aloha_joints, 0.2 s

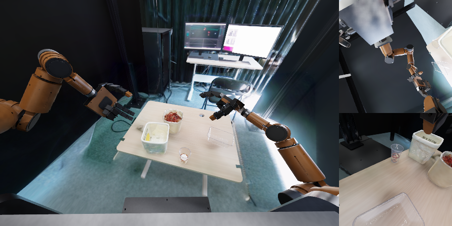R joints 111 -85 98 94 -141 24 10, 615 -259 247, -25 75 -62, -94 -2 35, 150, tips -94 -45 167, -184 -207 116, -160 -231 112, -37 -90 43, -18 -109 36. L joints -138 -45 -86 101 -63 -113 72, 610 215 307, -20 -98 6, -25 -1 -97, 151, tips -95 47 167, -184 208 114, -160 232 110, -37 91 42, -18 109 36. Torso joints 333. Base. Camera 92 -1 697, 76 -2 -65, -1 -100 2
[-2.402, -0.777, -1.498, 1.754, -1.091, -1.967, 1.253, 1.00, -0.095, 0.047, 0.167, -0.184, 0.208, 0.114, -0.160, 0.232, 0.110, -0.037, 0.091, 0.042, -0.018, 0.109, 0.036, 1.941, -1.481, 1.714, 1.632, -2.466, 0.414, 0.180, 1.00, -0.094, -0.045, 0.167, -0.184, -0.207, 0.116, -0.160, -0.231, 0.112, -0.037, -0.090, 0.043, -0.018, -0.109, 0.036, 0.333, 0.000, 0.000, 0.000]

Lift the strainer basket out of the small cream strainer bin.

[-2.402, -0.777, -1.498, 1.754, -1.091, -1.967, 1.253, 1.00, -0.094, 0.046, 0.167, -0.184, 0.208, 0.115, -0.160, 0.232, 0.110, -0.037, 0.091, 0.042, -0.018, 0.109, 0.036, 1.941, -1.481, 1.714, 1.632, -2.466, 0.414, 0.180, 1.00, -0.094, -0.046, 0.167, -0.184, -0.207, 0.116, -0.160, -0.231, 0.112, -0.037, -0.090, 0.043, -0.018, -0.109, 0.035, 0.333, 0.007, -0.007, 0.012]
